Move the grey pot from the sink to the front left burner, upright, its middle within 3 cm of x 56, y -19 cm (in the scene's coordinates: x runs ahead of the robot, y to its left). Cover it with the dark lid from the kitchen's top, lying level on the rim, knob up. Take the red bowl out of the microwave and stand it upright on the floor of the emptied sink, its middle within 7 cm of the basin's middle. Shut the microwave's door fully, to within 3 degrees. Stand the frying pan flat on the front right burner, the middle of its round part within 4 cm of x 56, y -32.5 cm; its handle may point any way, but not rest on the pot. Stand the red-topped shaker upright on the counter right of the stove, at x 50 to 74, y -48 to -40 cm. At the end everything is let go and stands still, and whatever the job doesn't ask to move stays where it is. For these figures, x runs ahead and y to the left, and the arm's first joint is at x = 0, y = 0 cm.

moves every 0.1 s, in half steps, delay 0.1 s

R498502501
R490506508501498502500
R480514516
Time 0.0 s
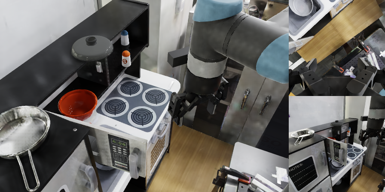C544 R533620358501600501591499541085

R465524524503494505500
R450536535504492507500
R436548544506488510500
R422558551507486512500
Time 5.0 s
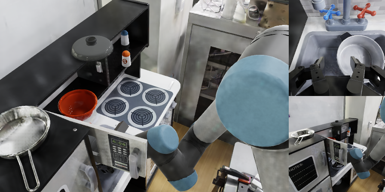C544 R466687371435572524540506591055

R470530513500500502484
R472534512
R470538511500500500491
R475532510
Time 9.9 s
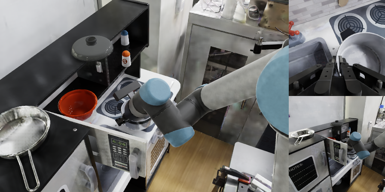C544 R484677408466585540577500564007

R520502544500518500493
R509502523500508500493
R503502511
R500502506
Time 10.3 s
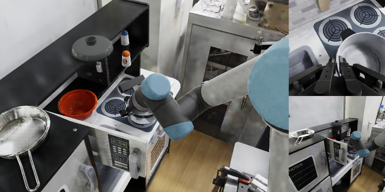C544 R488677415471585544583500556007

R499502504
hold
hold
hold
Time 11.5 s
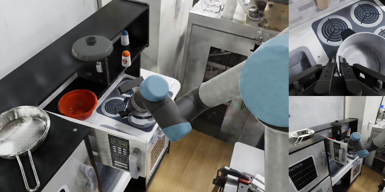C544 R487680416471585544583500556007

R496520499
R497514497500500502527
R499510498500500502527
R499506498500500502527
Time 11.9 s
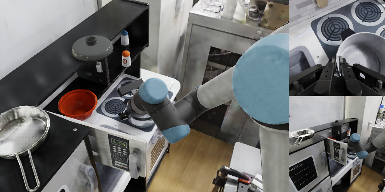C544 R486682417471585544583500556007

R499504496500500500527
R501502496500500500523
R501502496500500500507
R501502496
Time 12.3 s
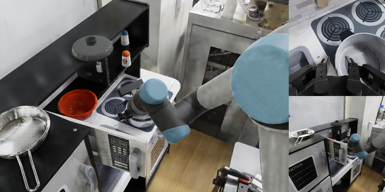C544 R486683417470585544583500556034

hold
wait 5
R502466499498496500500
R507432496497492497500
R516392485497486495500
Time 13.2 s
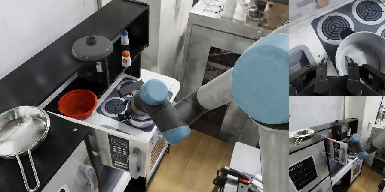C544 R486683416470585543583500556034

R527360476495482495500
R538342464495480495500
R545332451495480495500
R538368462497484497500
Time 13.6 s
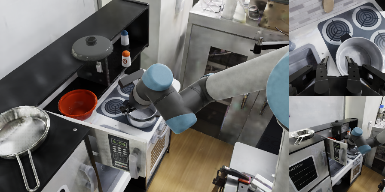C544 R489669413470587539579500562034

R537364458497484495500
R535360457497484495500
R531344456495482495500
R526330455495480495500
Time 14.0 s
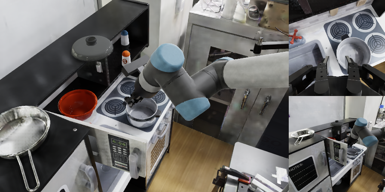C544 R493653407469588535574499567034

R518364467497484497500
R512358470497482497500
R505352472497482495500
R496336474495480495500
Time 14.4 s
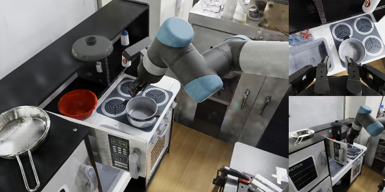C544 R495638403468590531569499572034

R487322476495480495500
R488358481497484495500
R474356487497484495500
R463356493497482495500
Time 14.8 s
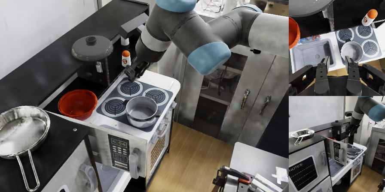C544 R494618400468591526563499578034

R441350506495480495508
R421348518495478495508
R402356531493476494514
R387366542493476494514
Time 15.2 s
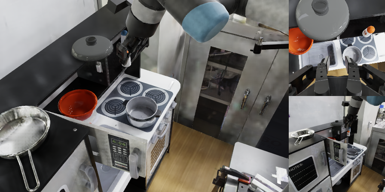C544 R488601400469592522557499583036

R384382545495478495515
R388396546495480495511
R417426535497486495508
R445452523499490498505
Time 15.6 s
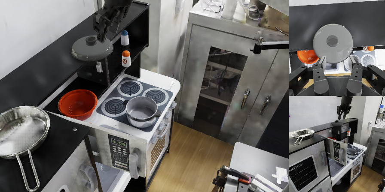C544 R475586405469594517549500587049

R470472513499494498500
R484486504
R493492502
R498494501
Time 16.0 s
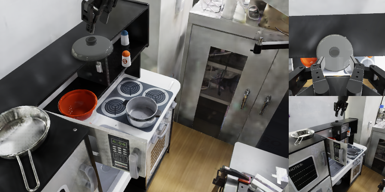C544 R469582408470594515546500589053

R500496500
hold
hold
hold
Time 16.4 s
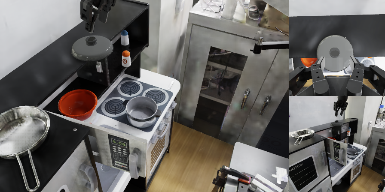C544 R469582408470594515545500589053

hold
R494510500
R485518502
R479528503
R474536504
R472540505
R474536504
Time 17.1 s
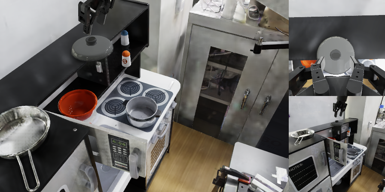C544 R467584408469594515545500589053

R478540505
R481542503
R484542504
R487538503
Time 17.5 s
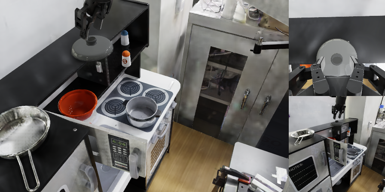C544 R465587408469594515545500589053

R491534502
R494526500
R496518501
R498514501500502500460
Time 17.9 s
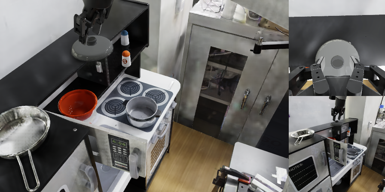C544 R463591409469594515545500589053

R500510502500502500460
R500508500500502500460
R500506500
R500504500500500500460
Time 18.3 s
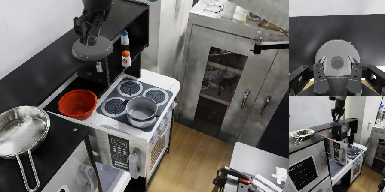C544 R463592409469594515546500589037

R500502500500500500470
R500502500500500500472
R500502498500500500472
R500502498500500500472
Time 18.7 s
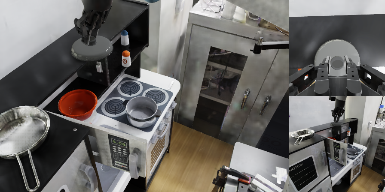C544 R463592409469594516546500589028

hold
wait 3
R519478497
R534452494
R569430496
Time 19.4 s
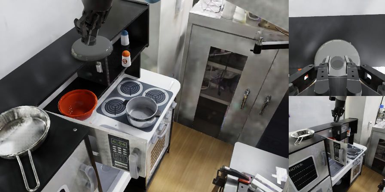C544 R463592409469594516546500589028

R597410497
R619400501
R634396500
R642394500
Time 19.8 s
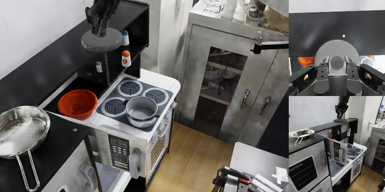C544 R473584408470594515546500589028

R646394501
R614416499
R599426500
R589434499
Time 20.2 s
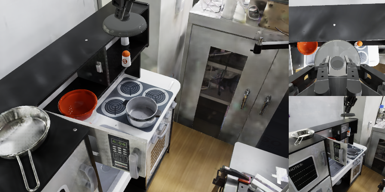C544 R489573409470594515546501589028

R566448500
R548462499
R529474499
R516482500
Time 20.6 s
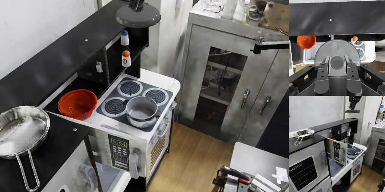C544 R497568409470594515546501589028

R509486498
R506488500
R504490499
R502492499
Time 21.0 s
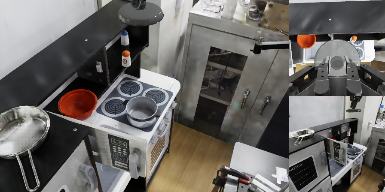C544 R498566409469594515546500589028

R502496500
hold
hold
hold
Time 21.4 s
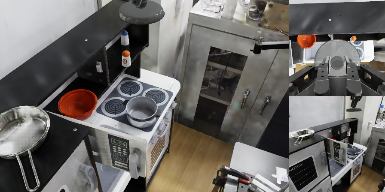C544 R498565409469594516546500589028

hold
R497510505
R493534519
R486574538
R484622558
R483672576
R487718585
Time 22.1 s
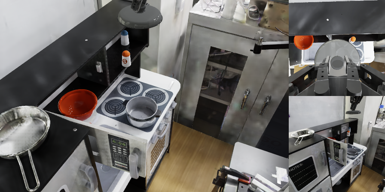C544 R497572412469594516546500589028

R495758585
R501712564
R512730552
R523746539
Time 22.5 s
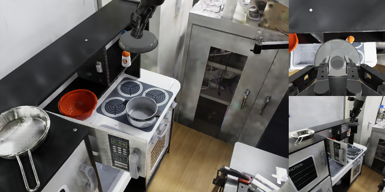C544 R496597422469594516546500589028

R520700526
R532720514
R542728498
R554740482
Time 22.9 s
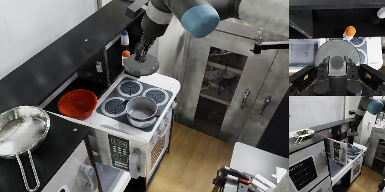C544 R499623426469594516546500589028

R560738467
R562716458
R557680454
R545634460
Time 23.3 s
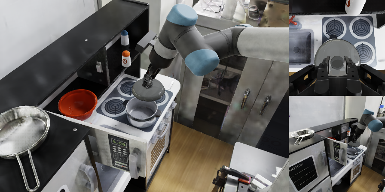C544 R505650423469594516546500589028

R530588470
R517554482
R509532490
R506520493
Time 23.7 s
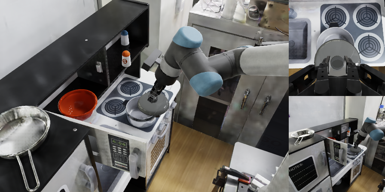C544 R509661420469594516546500589028

R503514495
R503510497
R501508496
R500506498
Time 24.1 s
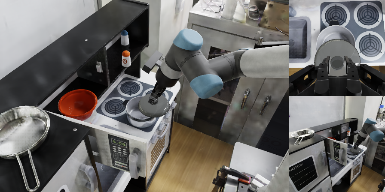C544 R510663419469594516546500589028

hold
hold
hold
hold
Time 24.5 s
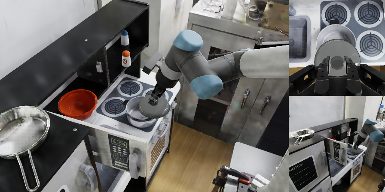C544 R510664419469594516546500589028

hold
R488500505500498498490
R479502511
R468504515
R461506517
R456506518
R463506516
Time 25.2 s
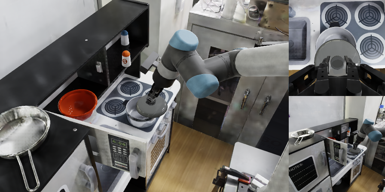C544 R507664420470594515546500589028

R463508518
R463510518
R461514517
R458516519
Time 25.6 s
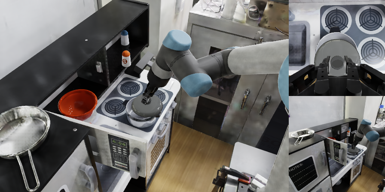C544 R503666422470594515546500589028

R463514516
R470516511
R480518507
R486514505500500500519
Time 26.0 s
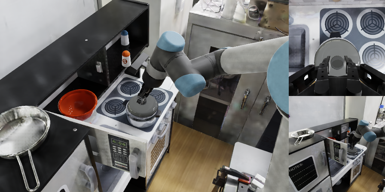C544 R499668424470594515546500589028

R491510504500500500519
R493504502500500500519
R496500501500500500519
R496500501500500500519
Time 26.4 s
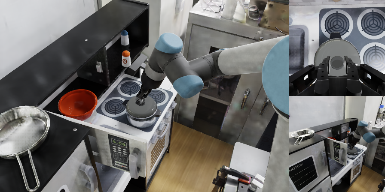C544 R498670425470594515546500589028

R498498501502500500505
hold
hold
hold
